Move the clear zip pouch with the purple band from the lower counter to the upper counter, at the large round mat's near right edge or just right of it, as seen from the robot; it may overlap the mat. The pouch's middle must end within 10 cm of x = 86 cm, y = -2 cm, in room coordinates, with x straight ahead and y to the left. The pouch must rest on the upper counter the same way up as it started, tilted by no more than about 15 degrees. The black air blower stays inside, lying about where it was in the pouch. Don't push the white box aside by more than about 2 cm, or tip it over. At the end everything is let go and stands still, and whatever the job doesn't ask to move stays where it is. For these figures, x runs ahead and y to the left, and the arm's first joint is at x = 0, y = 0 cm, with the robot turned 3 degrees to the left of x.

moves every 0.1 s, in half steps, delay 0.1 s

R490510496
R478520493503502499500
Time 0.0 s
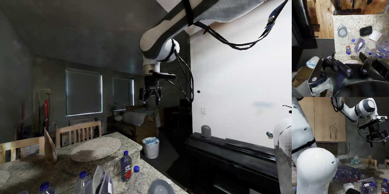C500 R504517371500599515425510434088e585447272

R451546484507504497500
R429568477511508497500
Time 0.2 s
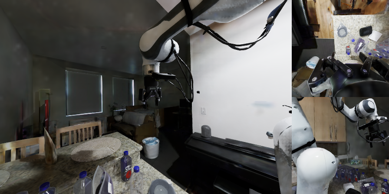C500 R502519370500599516425511434088e584447273

R409594469518510494500
R398610467524514491500
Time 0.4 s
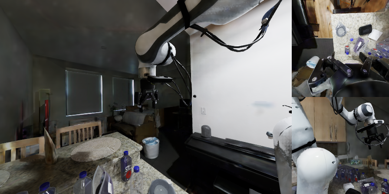C500 R495525368501598519424513436088e581446274

R392618466530516490500
R389620466532518490500
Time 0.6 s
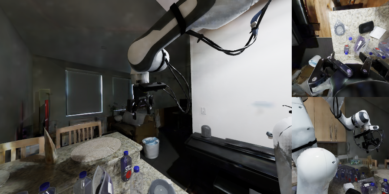C500 R487534364505597525423519440088e577446276

R389620471532518490500
R388620473533518492500
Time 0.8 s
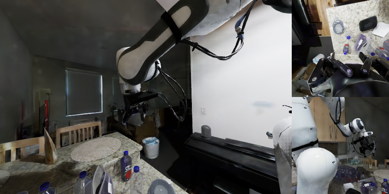C500 R479543361509594533421527445088e571446280

R387620477533518492500
R381618480532520494500
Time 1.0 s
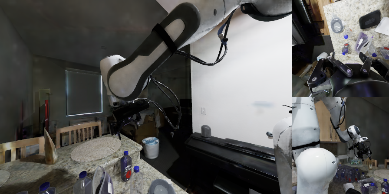C500 R472553357513590541420534451088e563446285

R374620483529520495500
R375624481528520494500
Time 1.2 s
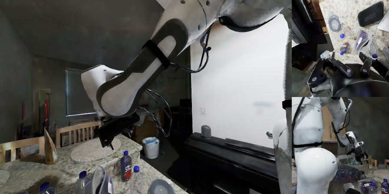C500 R464561355516586548419539456088e554449292

R378628483523518493500
R381632483522518495500
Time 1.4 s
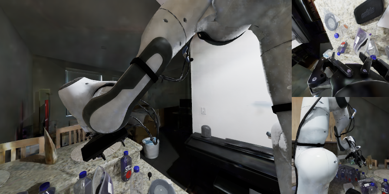C500 R456571352519583552418543462088e544453299

R392626487517514496500
R404620492511510497500
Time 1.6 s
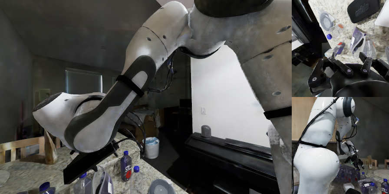C500 R449581349521581555417545466088e534460305

R426602501508508498500
R444586507506506499500
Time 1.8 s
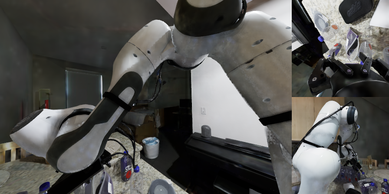C500 R443590347523580555417546467088e526466308

R462560512506504499500
R473540514507504500500
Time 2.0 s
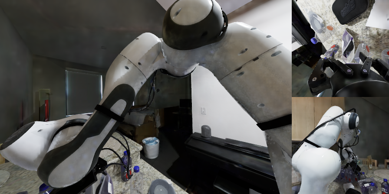C500 R440596347523581555417546468088e521471310

R483518513507502500500
R488504511507502500500
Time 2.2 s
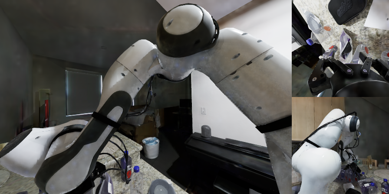C500 R439599347524580555417546468088e519473311

R491496511507502500500
R494492510507502500500
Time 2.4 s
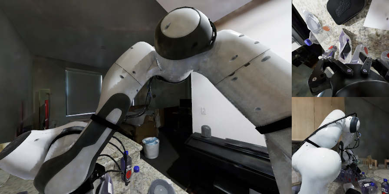C500 R439600347524580555417546468088e519474311

R495492511507502500500
R496494510507502500500
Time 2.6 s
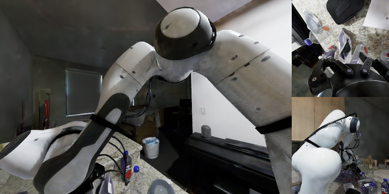C500 R438599348524580555417546468088e519474311

R497496508
R497498505
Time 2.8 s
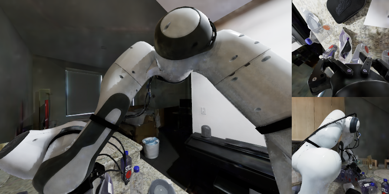C500 R438599348524579556417547470088e518474311

hold
hold
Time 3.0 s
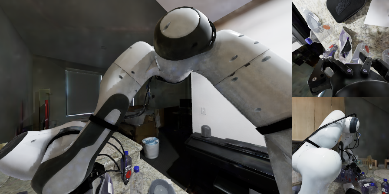C500 R438599349524579557417547470088e518474311

hold
hold
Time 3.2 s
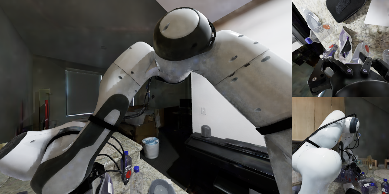C500 R438599349524579557417547471088e518475311

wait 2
R504506505
R507514511498496499500
R513530525498492499500
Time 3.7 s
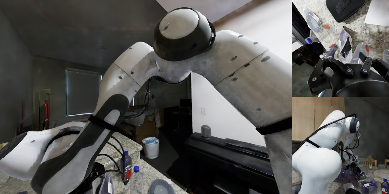C500 R438599349524578557417547471088e518475311

R517544534498488499500
R521556539496490500500
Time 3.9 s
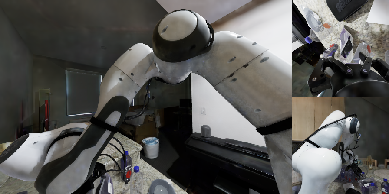C500 R439601352524577559418548470088e517476311

R522564540494492501500
R521560534494494501500
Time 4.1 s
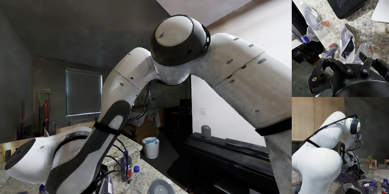C500 R440605356524577559419549469088e517477313

R517554529493496503500
R514540518493496503500
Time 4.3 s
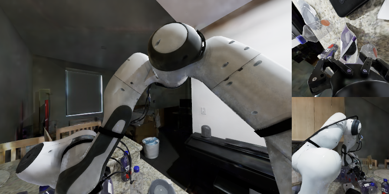C500 R442609359524577560419550468088e516479314

R509530512495498504500
R504518505495498504500
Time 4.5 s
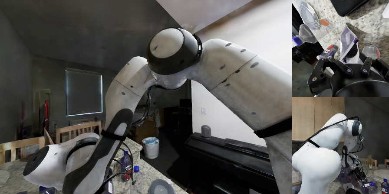C500 R442612360523577559419550467088e516480315

R503512499495498504500
R499508497494498506460
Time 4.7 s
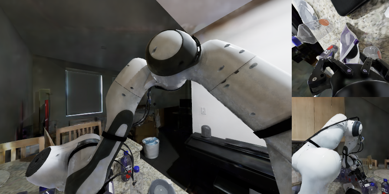C500 R443612360523577560420550467088e515480315

R499506497494498506460
R501506498495500504460
